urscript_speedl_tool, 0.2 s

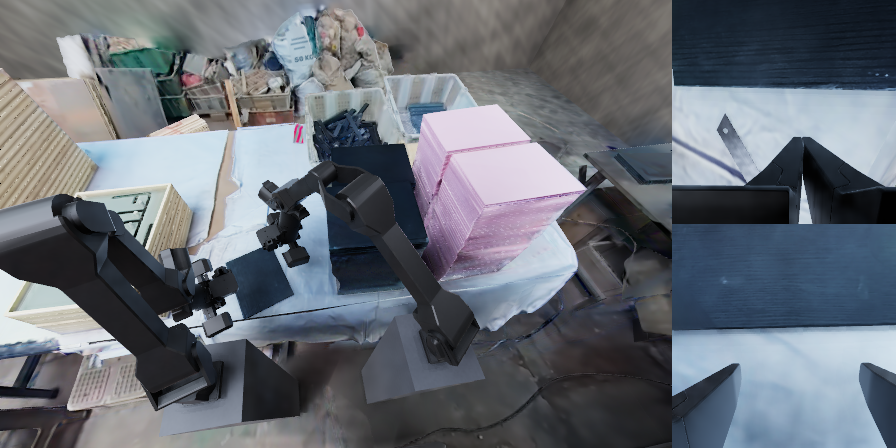R -156 690 395, -24 96 -13, -47 1 89, 60. L -317 690 256, 0 94 35, 45 31 -84, 0. Camera 766, 0 81 59, 100 0 0

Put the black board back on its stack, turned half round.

speedl(in_tool([-0.004, -0.003, 0.046, 0.00, 0.00, 0.00]), a=5) # right
rq_move(76) # right
speedl(in_tool([0.003, -0.017, 0.057, -0.01, 0.00, 0.00]), a=5) # left
rq_move(255) # left
